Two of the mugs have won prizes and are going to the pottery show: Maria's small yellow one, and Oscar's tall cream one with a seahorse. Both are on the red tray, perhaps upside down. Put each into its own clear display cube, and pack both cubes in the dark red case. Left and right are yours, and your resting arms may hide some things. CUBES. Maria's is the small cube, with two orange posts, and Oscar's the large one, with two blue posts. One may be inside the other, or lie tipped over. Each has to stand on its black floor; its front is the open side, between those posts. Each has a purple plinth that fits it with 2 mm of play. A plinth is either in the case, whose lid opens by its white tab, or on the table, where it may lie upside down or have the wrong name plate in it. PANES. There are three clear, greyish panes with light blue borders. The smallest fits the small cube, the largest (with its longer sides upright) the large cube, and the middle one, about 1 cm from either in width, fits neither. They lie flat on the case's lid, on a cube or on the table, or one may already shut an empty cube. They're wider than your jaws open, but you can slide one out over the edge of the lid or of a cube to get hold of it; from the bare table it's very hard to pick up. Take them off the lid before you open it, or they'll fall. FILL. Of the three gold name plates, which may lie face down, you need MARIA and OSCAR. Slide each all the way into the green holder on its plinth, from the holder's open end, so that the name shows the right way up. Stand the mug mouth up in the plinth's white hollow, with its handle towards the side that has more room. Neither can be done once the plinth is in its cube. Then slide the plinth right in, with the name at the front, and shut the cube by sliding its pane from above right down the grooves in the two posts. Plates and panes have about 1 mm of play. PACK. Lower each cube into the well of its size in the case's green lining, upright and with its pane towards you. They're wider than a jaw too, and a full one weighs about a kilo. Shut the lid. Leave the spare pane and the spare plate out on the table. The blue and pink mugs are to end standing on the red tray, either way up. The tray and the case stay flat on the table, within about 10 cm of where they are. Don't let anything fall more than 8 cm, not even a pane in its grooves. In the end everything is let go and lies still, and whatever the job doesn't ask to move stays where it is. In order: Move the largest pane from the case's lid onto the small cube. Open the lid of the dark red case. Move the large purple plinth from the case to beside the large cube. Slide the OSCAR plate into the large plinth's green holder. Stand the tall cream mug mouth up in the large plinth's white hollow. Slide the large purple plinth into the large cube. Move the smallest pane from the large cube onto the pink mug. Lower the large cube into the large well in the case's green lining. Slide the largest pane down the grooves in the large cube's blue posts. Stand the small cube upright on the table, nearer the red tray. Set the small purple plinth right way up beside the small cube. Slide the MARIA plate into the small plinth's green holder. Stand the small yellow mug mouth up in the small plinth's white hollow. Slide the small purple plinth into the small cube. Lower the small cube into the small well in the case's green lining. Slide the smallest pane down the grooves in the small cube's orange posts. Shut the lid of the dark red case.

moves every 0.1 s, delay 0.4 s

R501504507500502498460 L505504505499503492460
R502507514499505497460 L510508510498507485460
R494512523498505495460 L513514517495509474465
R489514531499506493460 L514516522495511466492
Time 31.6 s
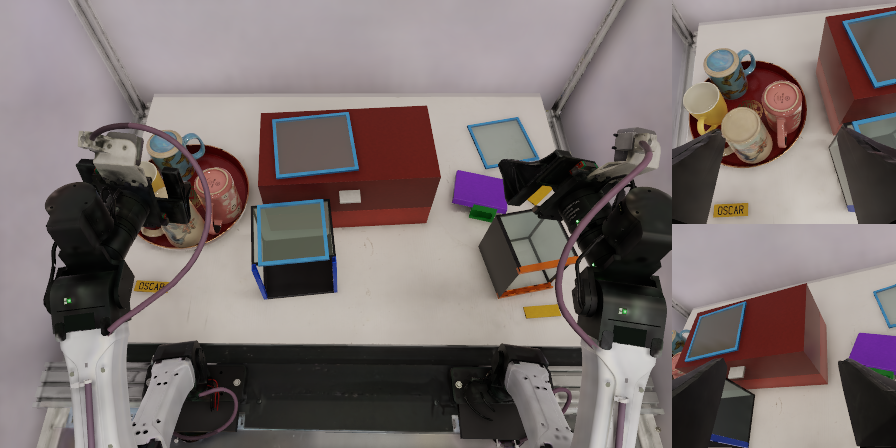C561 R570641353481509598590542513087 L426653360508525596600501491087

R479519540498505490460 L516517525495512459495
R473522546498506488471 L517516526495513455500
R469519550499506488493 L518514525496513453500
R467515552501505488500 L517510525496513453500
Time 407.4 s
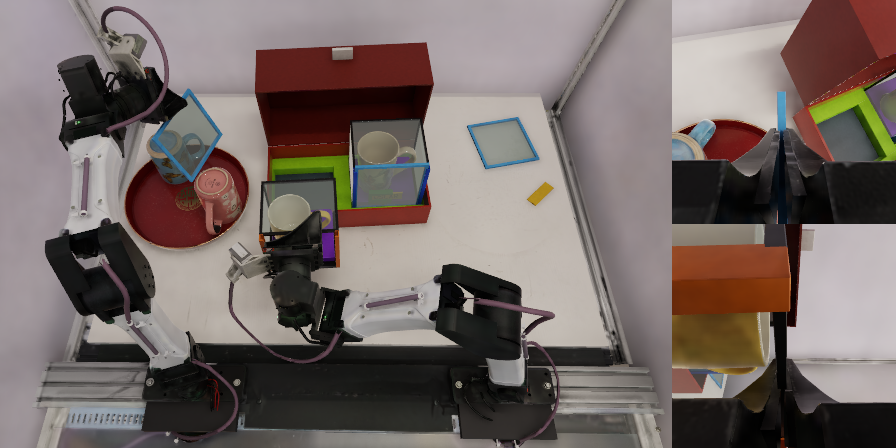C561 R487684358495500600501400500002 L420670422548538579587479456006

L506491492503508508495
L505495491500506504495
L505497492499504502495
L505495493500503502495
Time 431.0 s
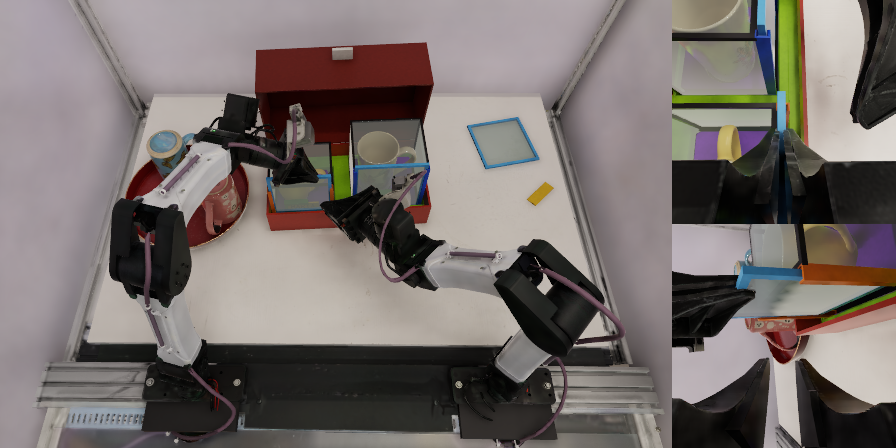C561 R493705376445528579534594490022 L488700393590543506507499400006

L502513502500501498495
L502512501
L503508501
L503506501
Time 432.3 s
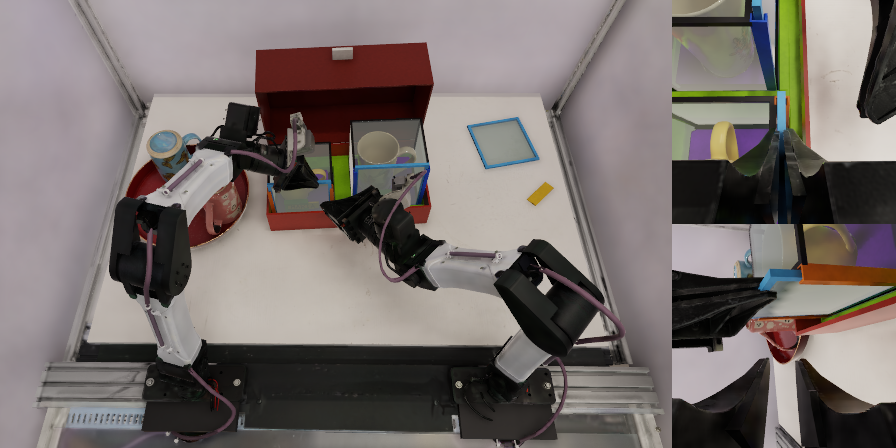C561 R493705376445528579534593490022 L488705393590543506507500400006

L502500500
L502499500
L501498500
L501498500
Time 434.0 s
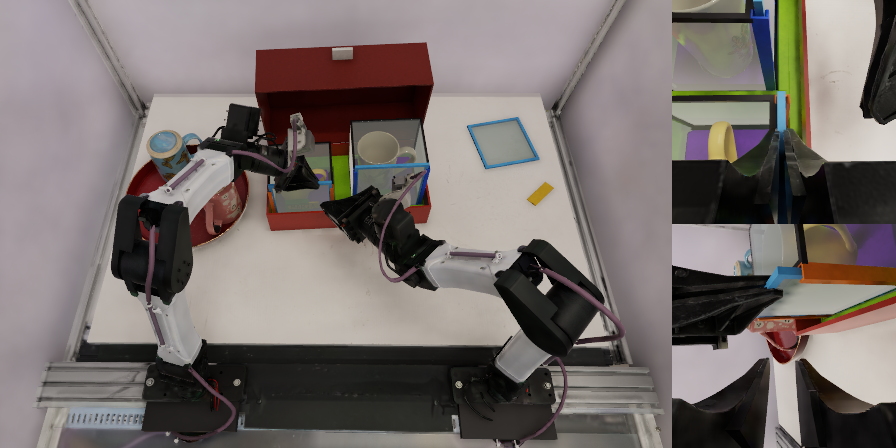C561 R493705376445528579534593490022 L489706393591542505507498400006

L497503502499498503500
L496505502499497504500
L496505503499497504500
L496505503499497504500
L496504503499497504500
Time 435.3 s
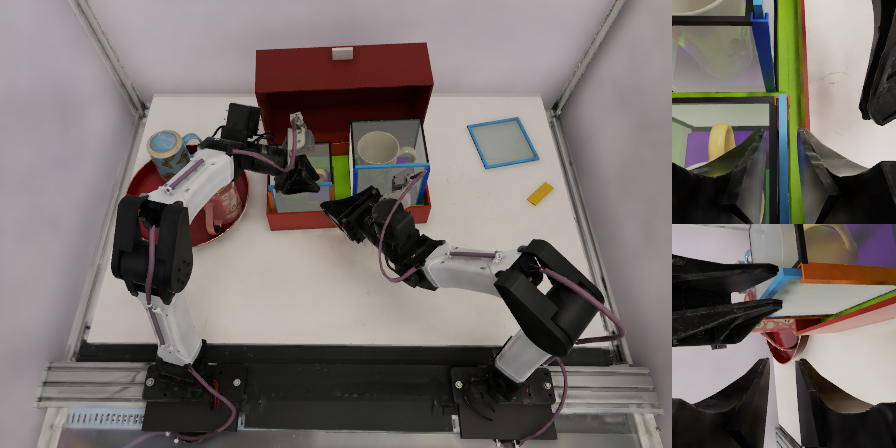C561 R493705376445528579534593490022 L489705394591542505507498400026

R519502490501497488500 L491475494500502498540
R535498484501495482500 L487465496502501497539
R548494481501494477500 L484456500505500497512
R558487479503493474500 L490449509509491495508
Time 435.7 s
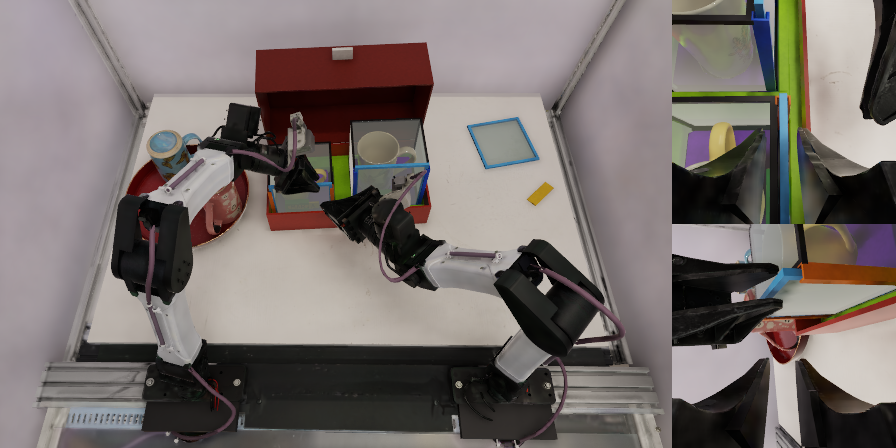C561 R493705376445528579534593490022 L489706394591542505507498400031

R562486476503492471500 L498444517512483494500
R564492473502490468500 L509439525512471491500
R565497471500490466500 L514439531512460488500
R564496471500489466500 L518444535509453486500
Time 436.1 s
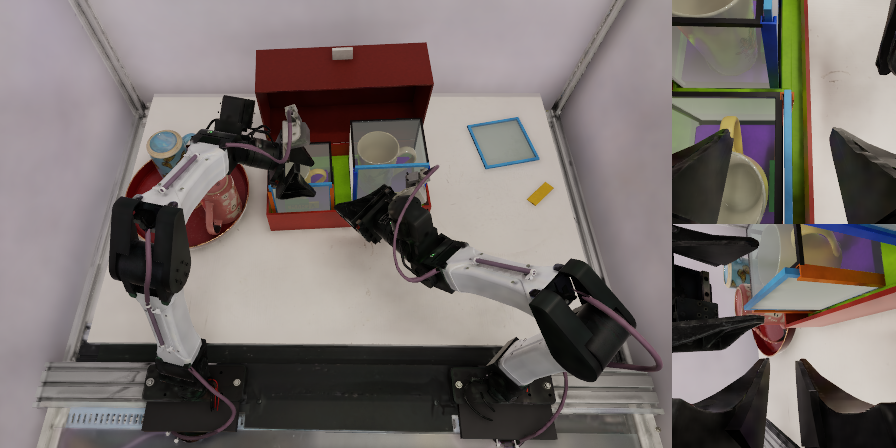C561 R503700373446532578545589494022 L486700395590542507509498400075

R562489471501488467500 L519446537507449484500
R561484471502488469500 L516445544508447484500
R560483470502487469500 L512446548508445483500
R559484470502486469500 L507449551510444483500
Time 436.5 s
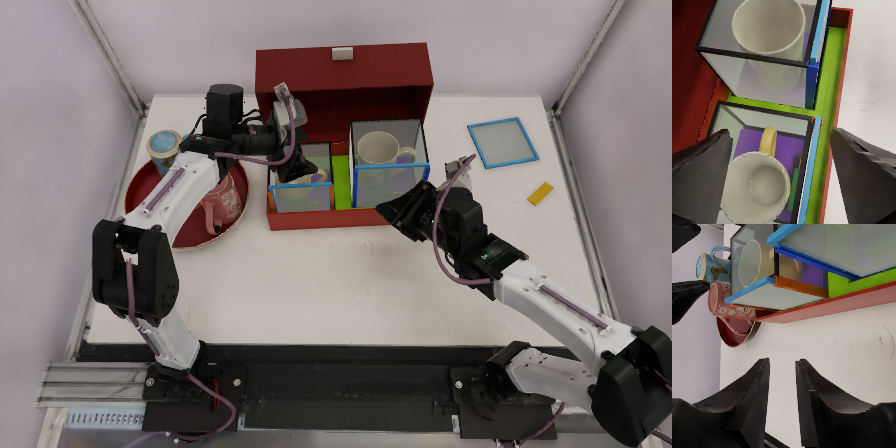C561 R526692366453541578568574502022 L488684401586534538537508408076

R558484470501486470500 L504448556513444483500
R557483470502485470500 L498461561513444484500
R555481470502484471500 L493476561512444485500
R553481473502484472500 L491485560511448486500
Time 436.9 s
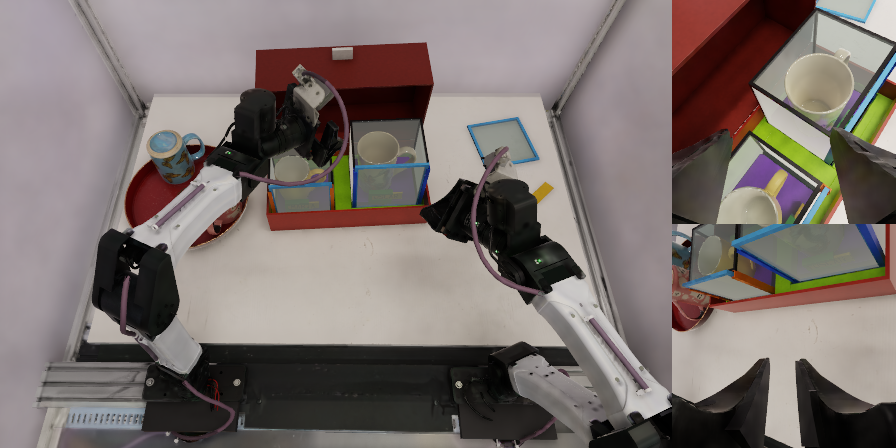C561 R544685360460547578582556509022 L496675408568526568569507428076

R550481477502484474500 L491487556511452486500
R544482481502485477500 L487488548509464489500
R538483485502486479500 L483488541507475492500
R528489488501488484500 L486488527505486495500
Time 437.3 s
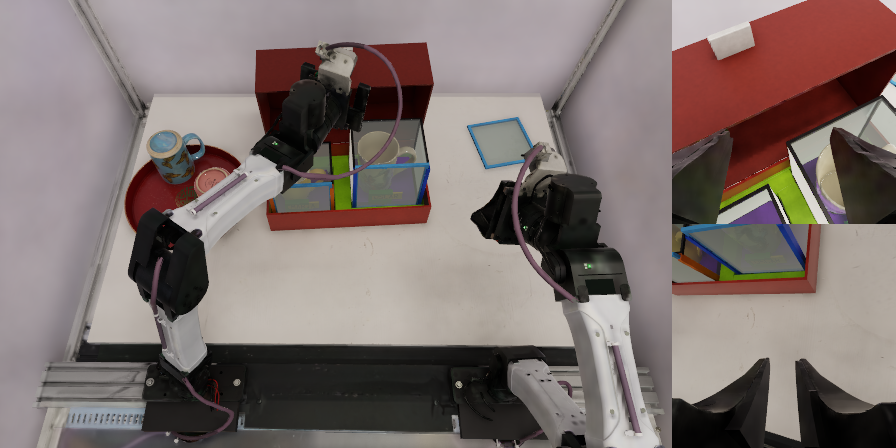C561 R565677354470554579594532514022 L502668424532513594594506467076

R520492490501491488500 L493488518505493496500
R508494493501492493500 L493492511504496497500
R500495497501493497500 L493497507502497498500
R496495500501493499500 L494498505502497499500
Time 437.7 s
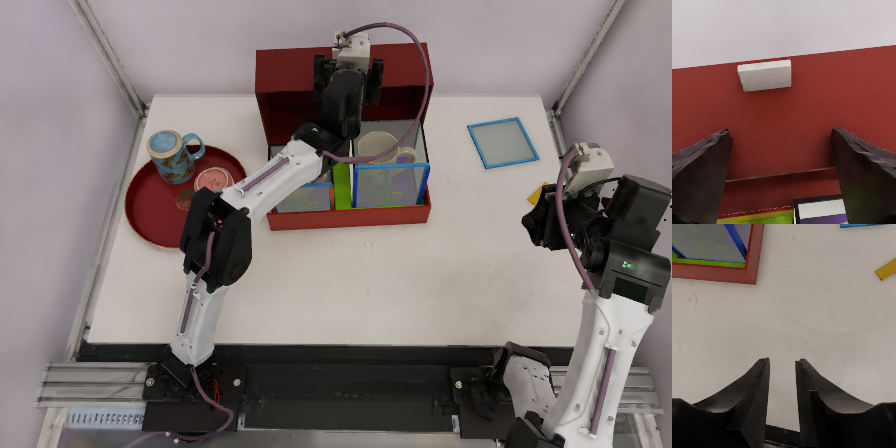C561 R584670348482557580598506518022 L503668440502505600600501498076

R496495502501495500500 L494497505502497499500
R497494502501496501500 L494497505502497499500
R498494502501497501500 L494496505502497499500
R498495502 L494496505502497499500
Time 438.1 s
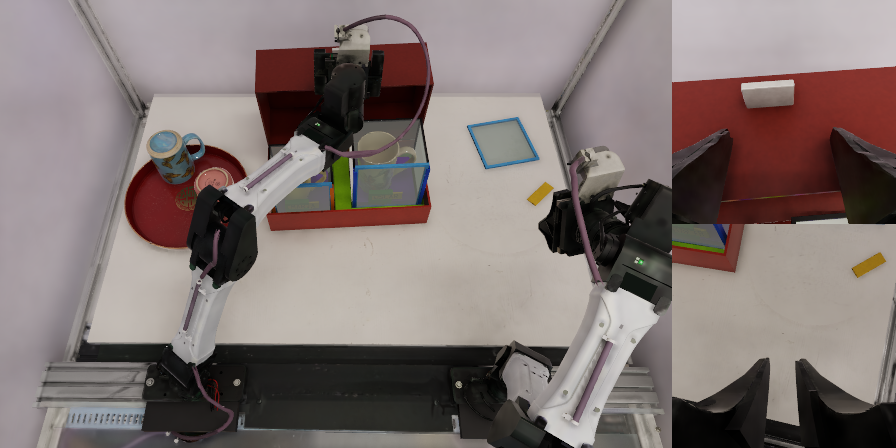C561 R586670346483558580598500521022 L503667441501504600600500499076

R499498502 L495494503502498498500
L497494502502499498500
L499495500
L500496499
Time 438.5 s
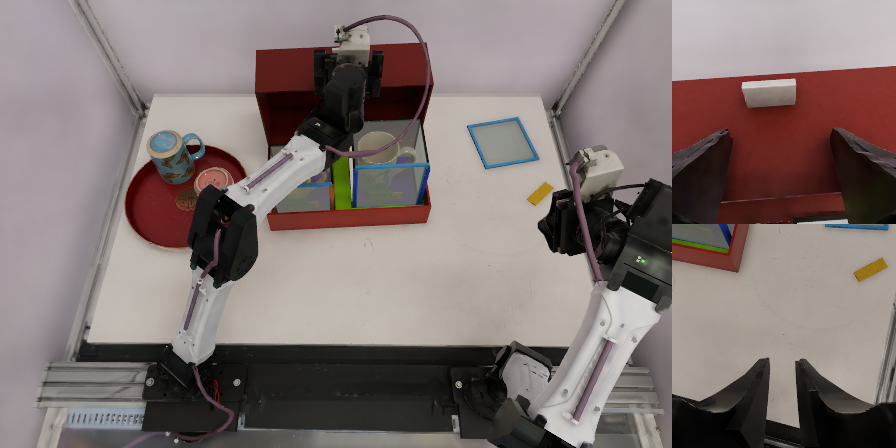C561 R586669346481557580597499524022 L503668442500504600600500500076

L501497499
L501498499
hold
hold
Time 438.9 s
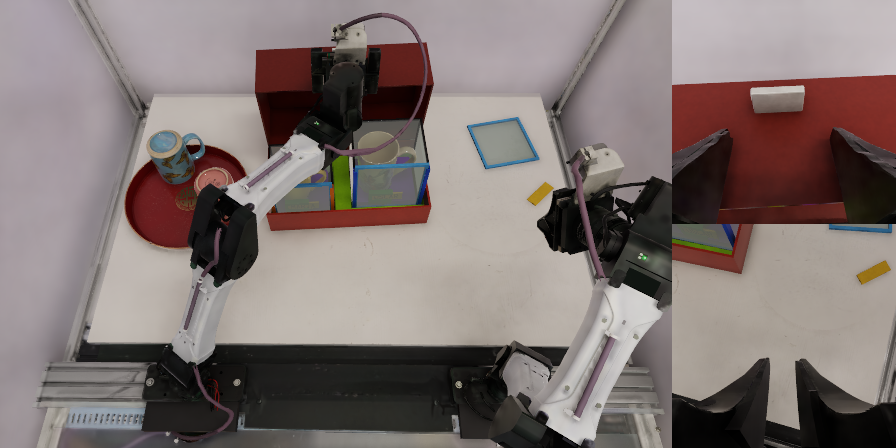C561 R586669346479557580597500525022 L501667443498503600600499502076

L501503506
L502506513499501501500
L502507513
L501514516497501502500
L501520515496501503500
L503519514496502503500
L504517510496502503500
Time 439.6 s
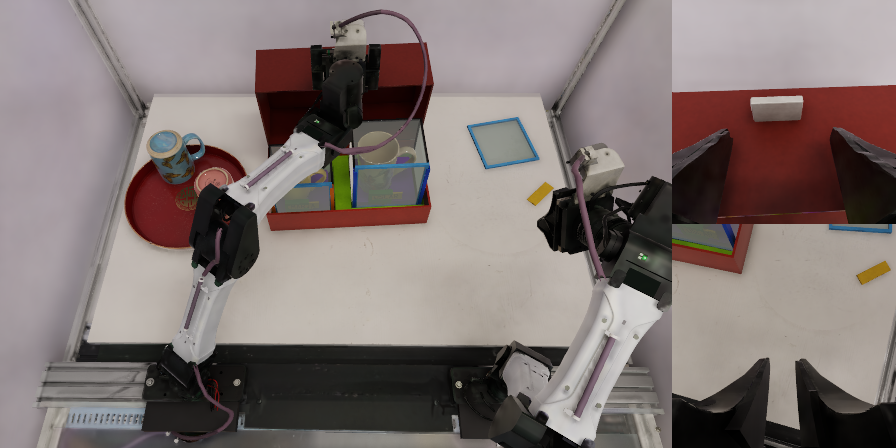C561 R586669346479557580597500525022 L501664445497499600600496503076

L503515509496502503500
L503511508497502502500
L503509510497502502500
L502511510497502502500
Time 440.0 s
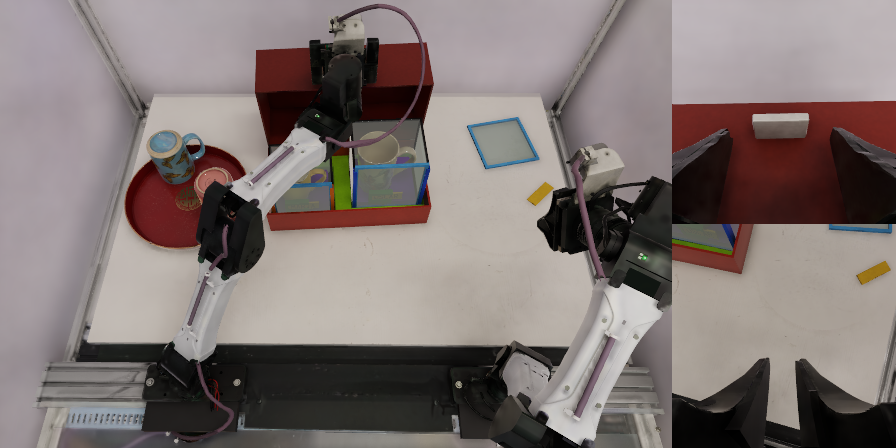C561 R586669346479557580597500525022 L501666449496500600600497504076

L502512510497502503500
L502515507496502503500
L503516505496502503500
L503515503496502503500
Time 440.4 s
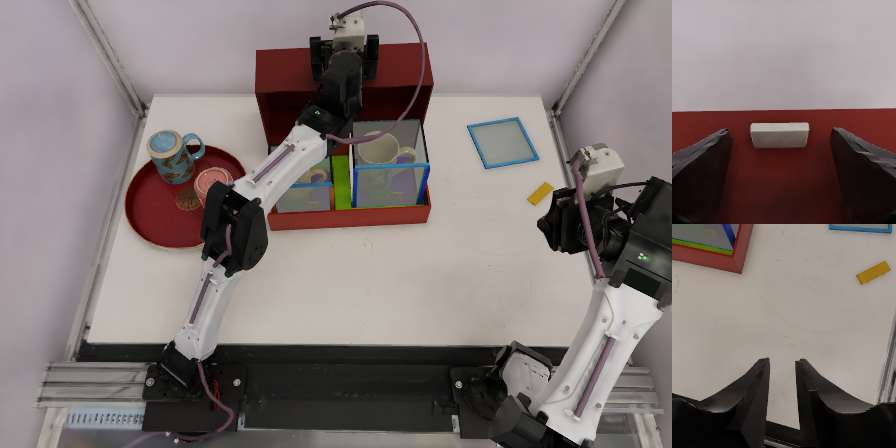C561 R586669346479557580597500525022 L501665451496499600600496504076

L504514502496502503500
L504513502496502503500
L504513502496502503500
L503513501497502503500
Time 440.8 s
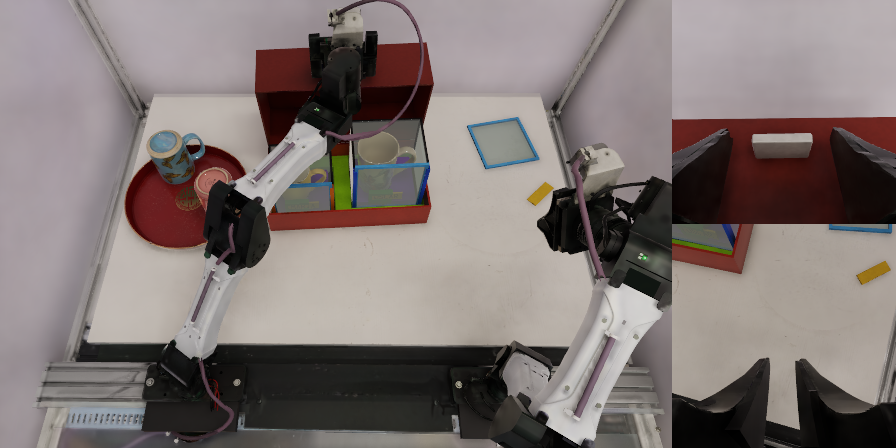C561 R586669346479557580597500525022 L500665453496499600600496504076

L502511501497502502500
L501506500
L500505500
L499504500
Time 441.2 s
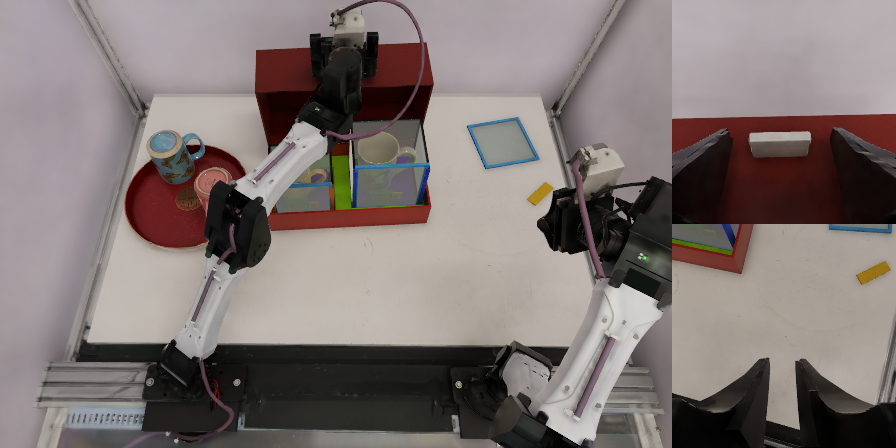C561 R586669346479557580597500525022 L501666453497500600600497503076

L499503500
L499502500
L499502500
hold
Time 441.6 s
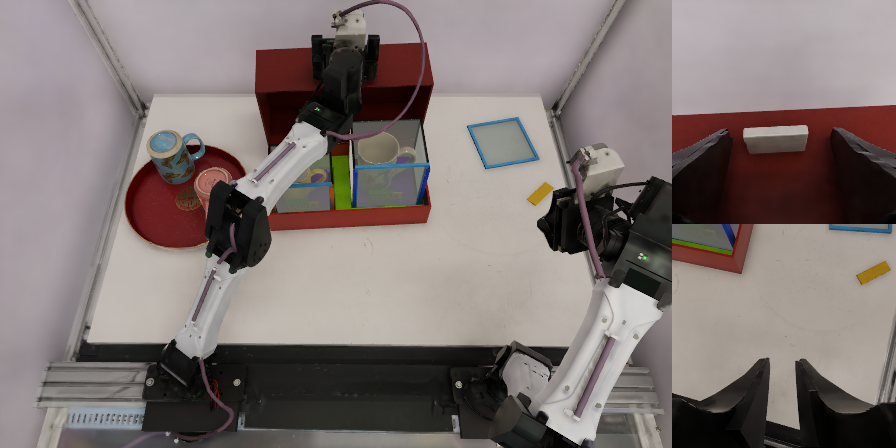C561 R586669346479557580597500525022 L501668453498502600600499502076

hold
hold
L500498499
L500497499
L500497499
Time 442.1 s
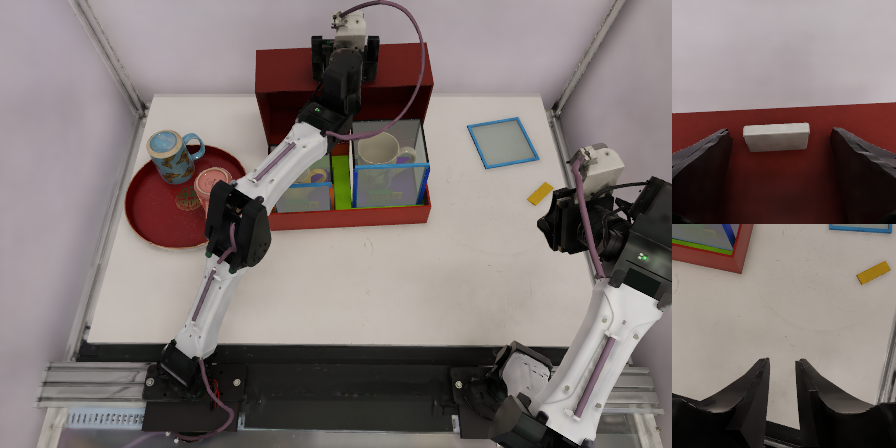C561 R586669346479557580597500525022 L501669453498503600600499502076

L500495499
L500495499
L500495499
L500495499
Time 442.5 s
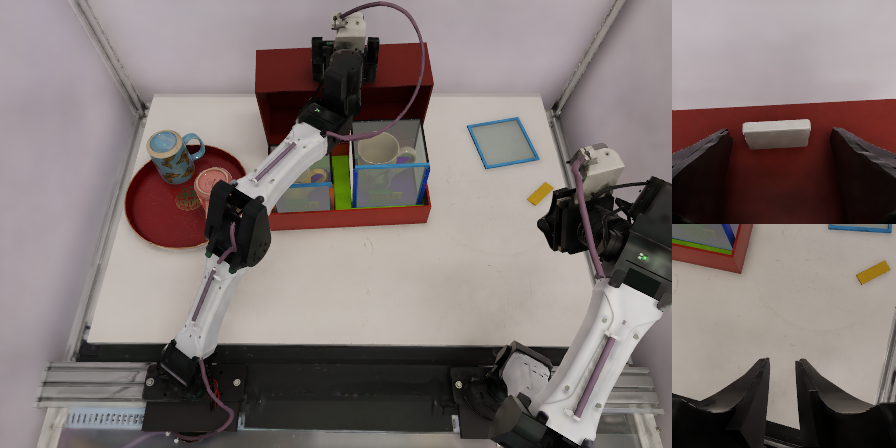C561 R586669346479557580597500525022 L501670453498503600600500502076

L500495499
L500495499501499499460
L500496500501499499460
L500496500501499499460
L503496499501501499460
L503496499501501499460
L502496499501501499460
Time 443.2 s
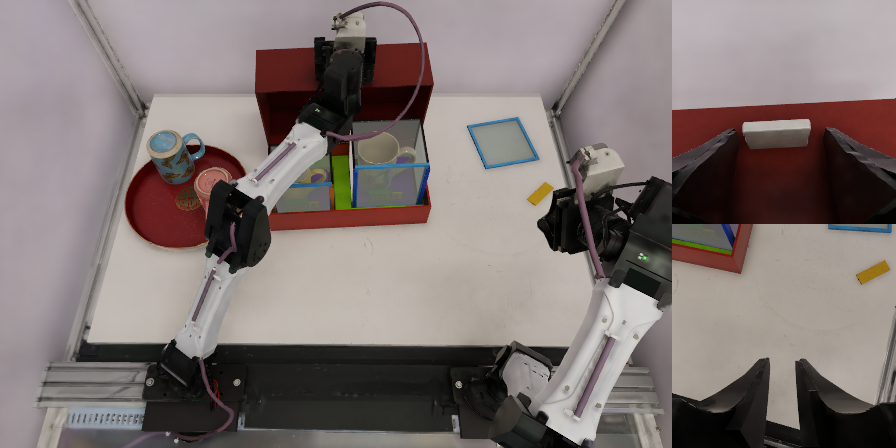C561 R586669346479557580597500525022 L501670453497503600600499503055

L502496499
L502496499
L502496499
L502496500
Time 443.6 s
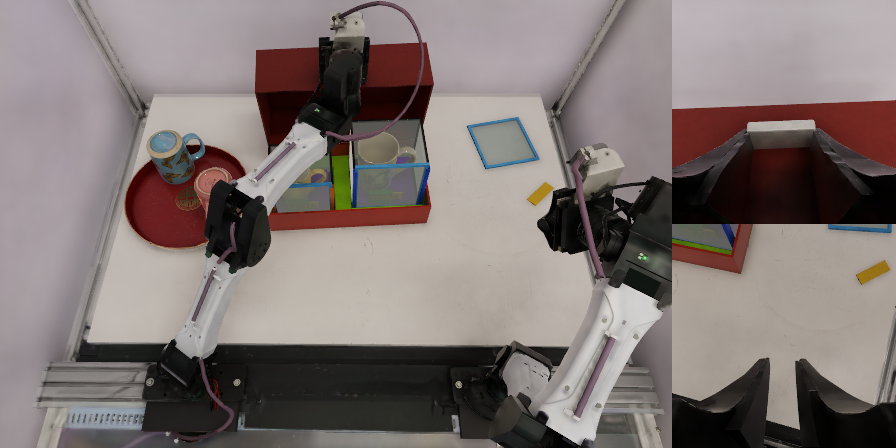C561 R586669346479557580597500525022 L500670453497503600600499503044

L501496500
L501496500
L501496500
L501496500
L501496500
L502496500
L501496500
L501496500
L501496500
L502497500
L501496500
L501497500
L501497500
L501497500
L501497500
L501497500
L501497500
L501497500
L500497500
L501497500
L501497500
L500485487503498498490
L499473475504496496490
L497475461502494496490
L496476448499493497490
L495478453498494497490
L496484450496494498490
L494490448494494498490
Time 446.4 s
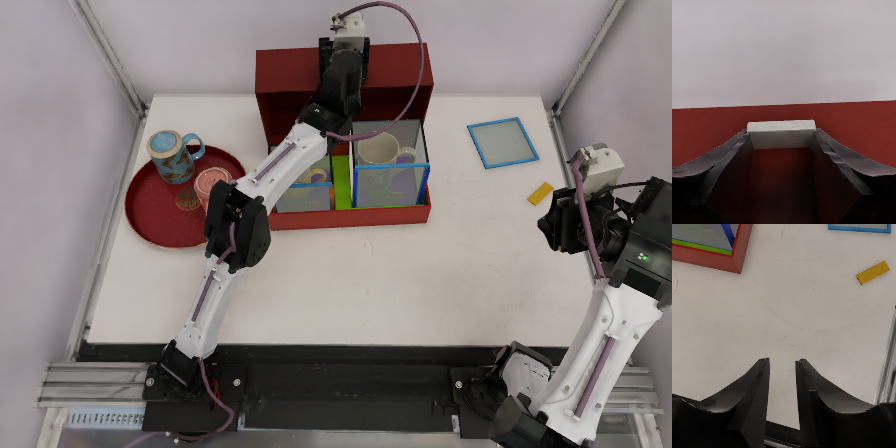C561 R586669346479557580597500525022 L501669452497503600600499503044

L494493446493495499490
L494497442491495499490
L494502441491495499490
L493503445491495499490
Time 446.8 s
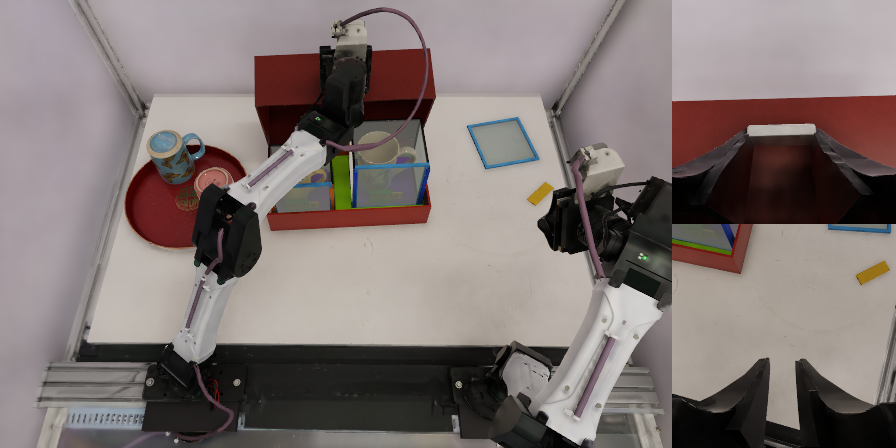C561 R586669346479557580597500525022 L501667443495506600600499505044

L493508443491495499490
L494512443491495499490
L493513447492495499490
L493518446491495499490
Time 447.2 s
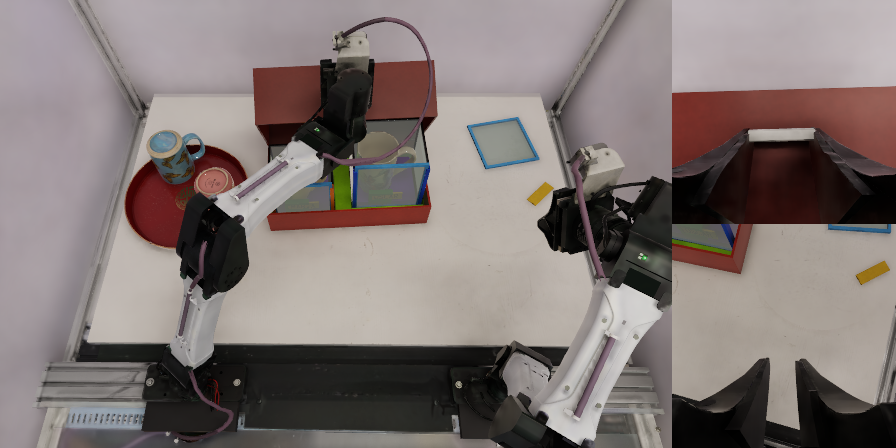C561 R586669346479557580597500525022 L502667428496514599600500504044

L493521447491495499490
L493521450491495499490
L493526450491495499490
L493529450491495498490
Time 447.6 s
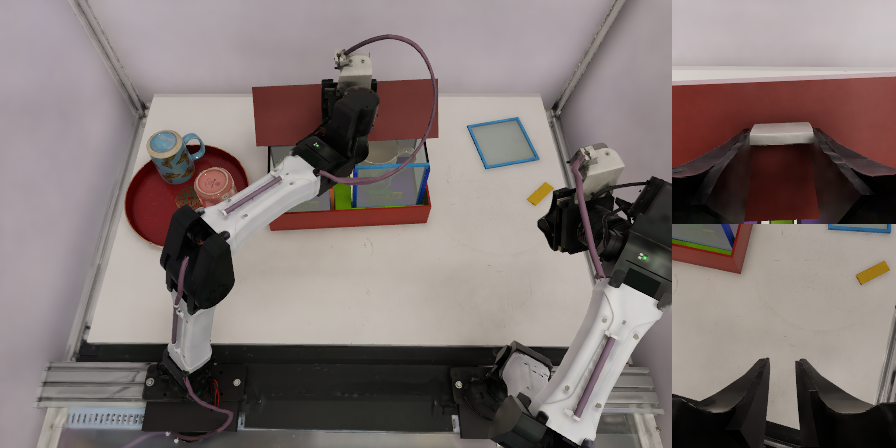C561 R586669346479557580597500525022 L502670418496520598600500504044

L493529453492495498490
L493534453491495498490
L494537455490496499490
L494537458491497500490
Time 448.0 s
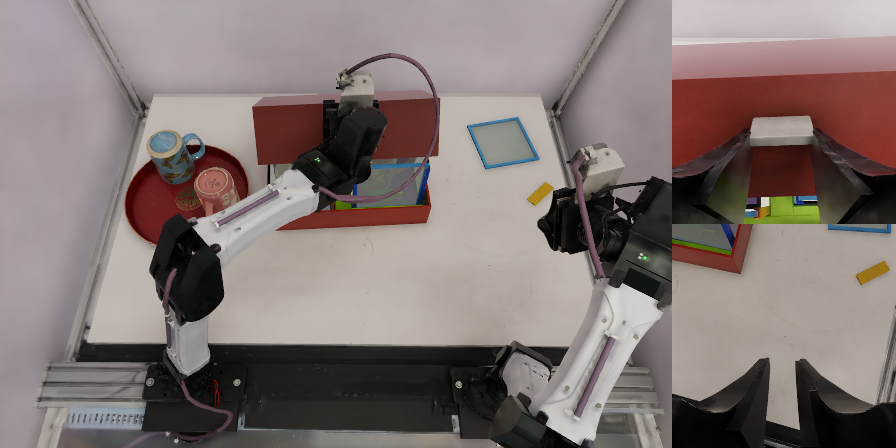C561 R586669346479557580597500525022 L503675408495527596600501505044

L495543458490498500490
L497547458489499500490
L498548460488500500490
L499554463488500501490
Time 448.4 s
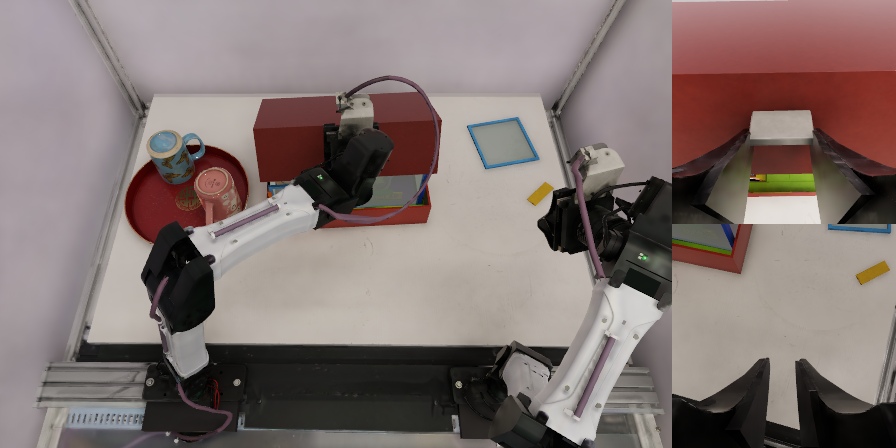C561 R586669346479557580597500525022 L503682398495533594600499506044

L500557466488500502490
L500559469488500503490
L500552474489500503490
L502552478491500501490
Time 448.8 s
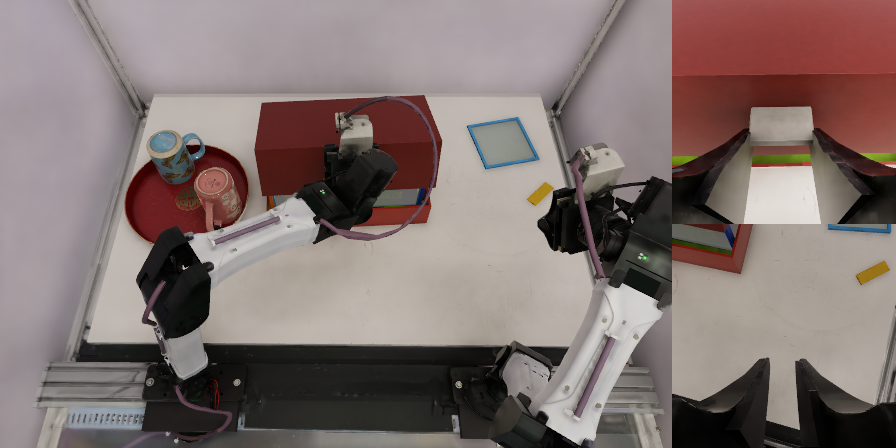C561 R586669346479557580597500525022 L503689392495539592600498506044

L504553480492501500490
L505554481493501500490
L503552485493501501490
L502547489494501502490
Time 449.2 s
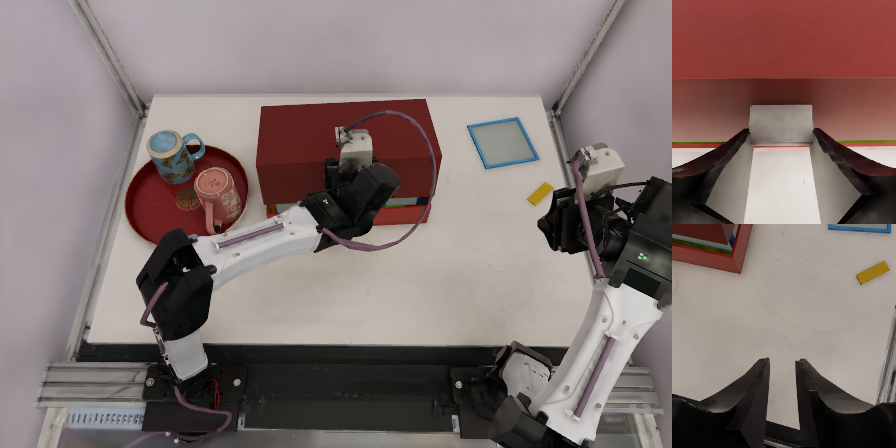C561 R586669346479557580597500525022 L504695388495542590600497507044

L501546491494501503490
L500547492494501503490
L499548494494500504490
L498549495494500505490
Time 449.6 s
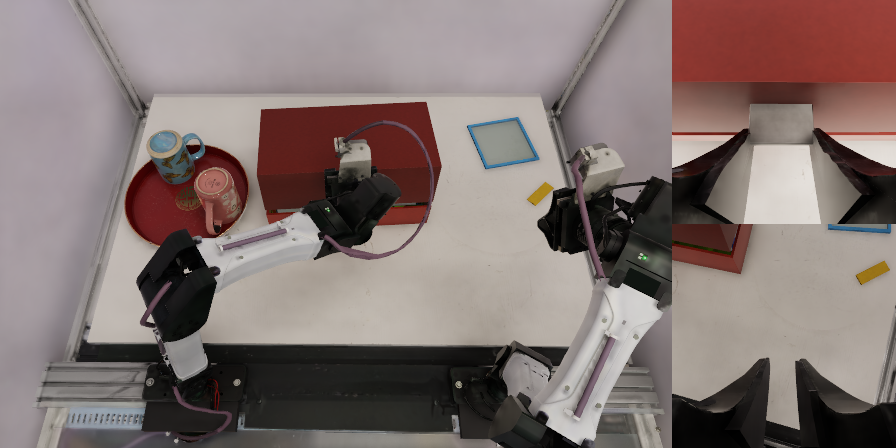C561 R586669346479557580597500525022 L504699385495544590600496507044

L497547496494500505490
L497547496494500505490
L498547496494500505490
L498546496494500505490
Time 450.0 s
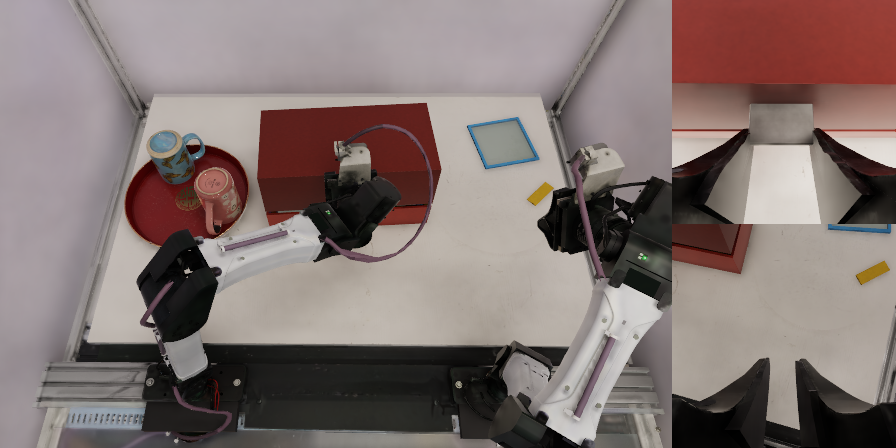C561 R586669346479557580597500525022 L504701384495545589600496507044

L498546496494500505490
L498546496494500505490
L498546496494500505490
L498546496494500505490
L498546496494500505490
L498550497494500504490
L499553497494500504490
L500555497495500504490
L500555497495501504490
L500556497494501504490
L500556498494501505490
L499555498494501505490
L499553499494501505490
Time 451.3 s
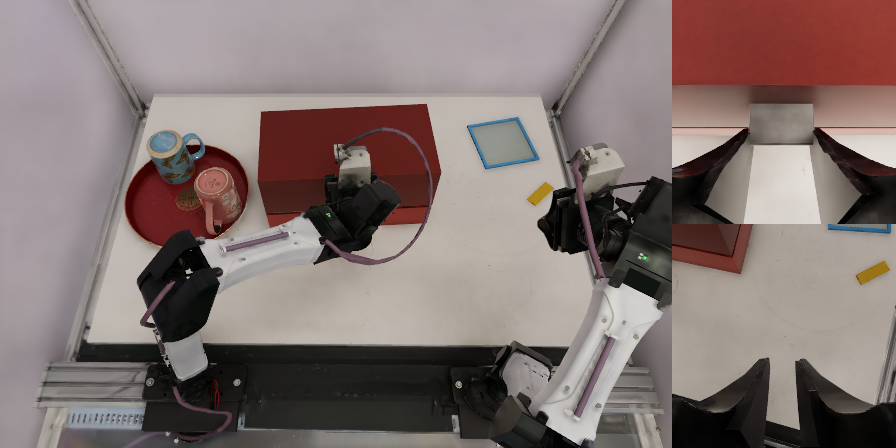C561 R586669346479557580597500525022 L504703384495545589600496507044

L499551499494501505490
L499551499494501505490
L499551499494501505490
L499551499494501505490
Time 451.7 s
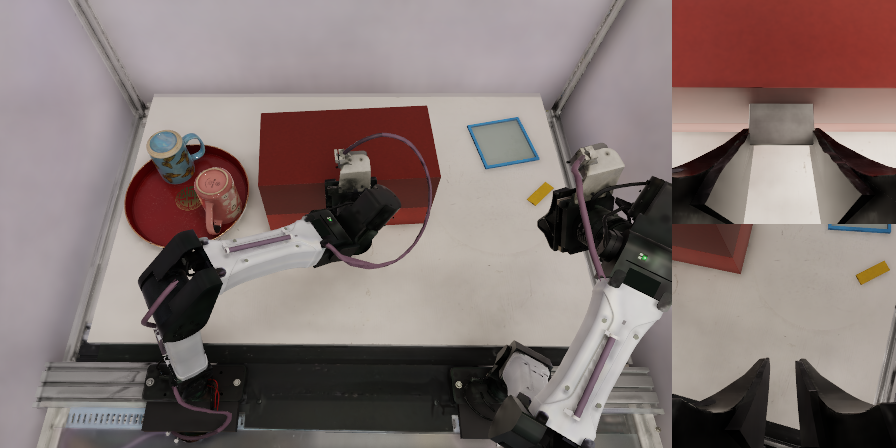C561 R586669346479557580597500525022 L504705383495545589600496507044

L499551499494501505490
L499551500494501505490
L499551499494501505490
L498535498494501505527
L496520497494501505527
L495508497494501505526
L486495497496498509500
L485497498497497510500
L486504498498497510500
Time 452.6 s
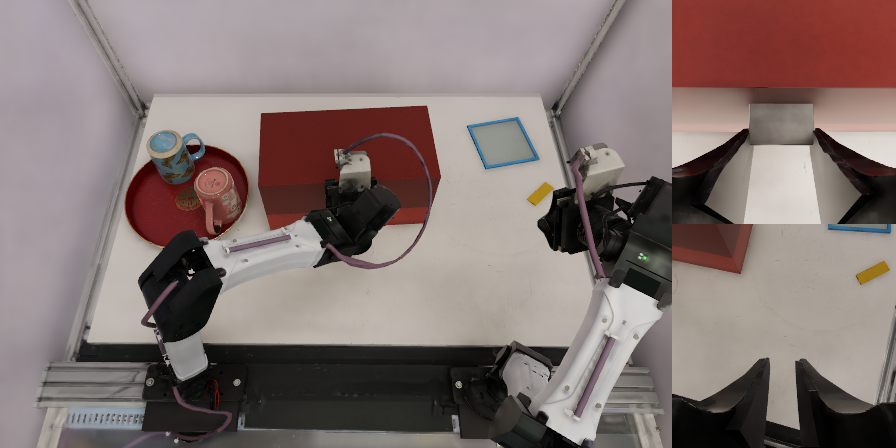C561 R586669346479557580597500525022 L505705383498546589600494506056

L485510498499497510500
L485513497499497510500
L485513497499497510500
L485513497499497510500
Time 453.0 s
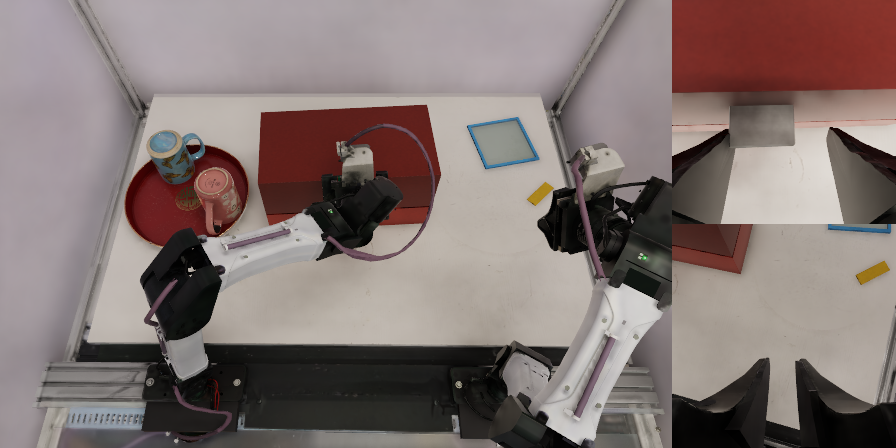C561 R586669346479557580597500525022 L507703384501549587600491504071

L485513497499497510500
L485513497499497510500
L485513497499497509500
L486513498499497509500
L486513498499497509500
L487513497499498508500
L490512497498499507500
L493512497498500506500
L495510497498500504500
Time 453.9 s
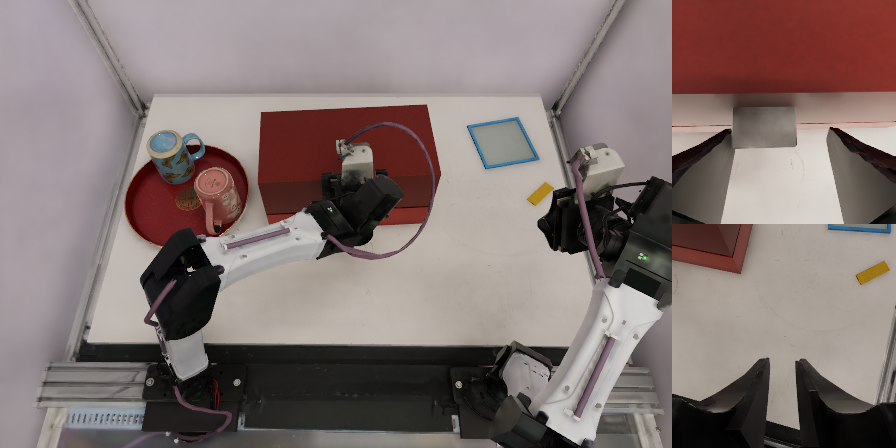C561 R586669346479557580597500525022 L506703384499549587600492505071

L497507498
L499503499
hold
L501499501
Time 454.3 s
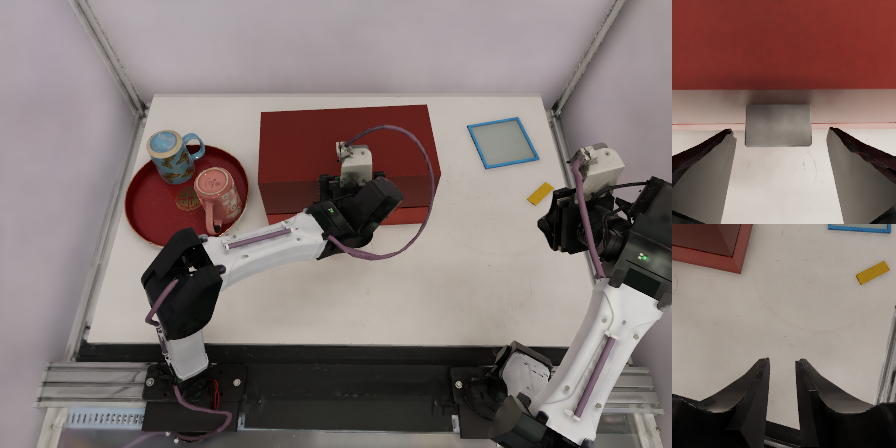C561 R586669346479557580597500525022 L504705384495549587600498507071

L501499500
L501499501
L501499501
L502499501
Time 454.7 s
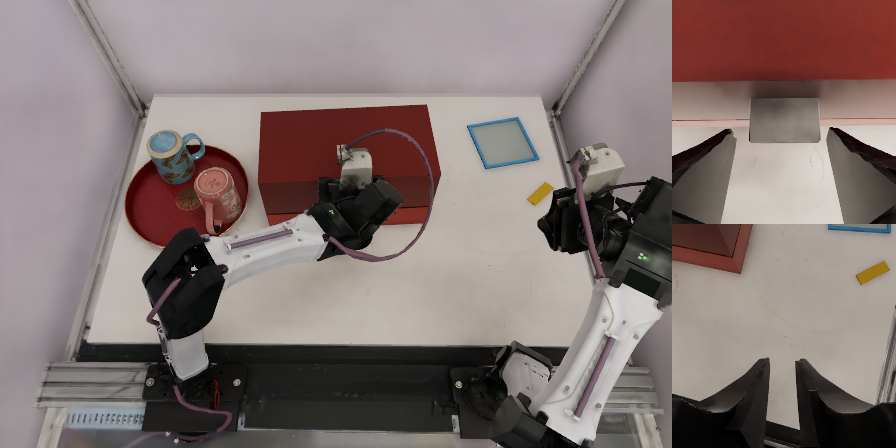C561 R586669346479557580597500525022 L503706383494550586600500507071

L502499500
L501499500
L501499501
L501499500
L501499500
L501499500500500499460
L501499500500500499460
L501499500500500500460
L499499500500500501460
L499499500500500501460
L499499500500500501460
hold
